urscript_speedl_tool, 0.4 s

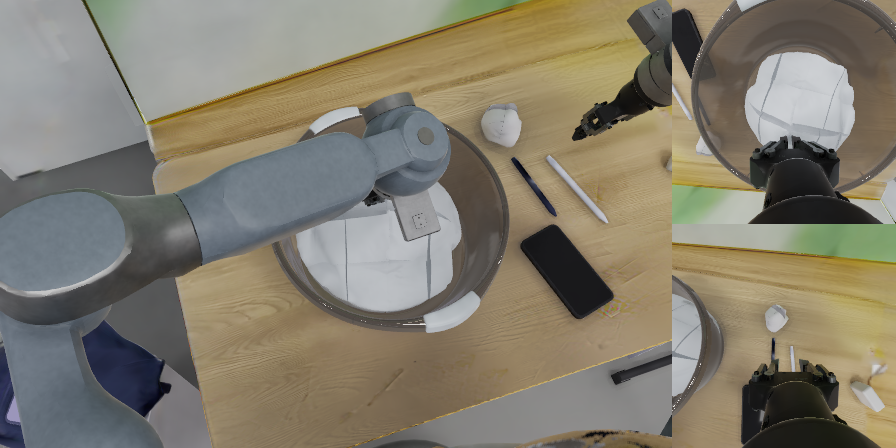R 409 794 535, -11 97 22, 89 0 45, 39. L 78 811 429, 1 94 33, -95 12 -30, 10. Camera 948, 0 91 42, 100 0 0

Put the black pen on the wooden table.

speedl(in_tool([0.000, 0.000, 0.000, 0.00, 0.00, 0.00]), a=5) # right
rq_move(157) # right
speedl(in_tool([0.050, 0.003, 0.000, 0.00, 0.00, 0.00]), a=5) # left
rq_move(255) # left
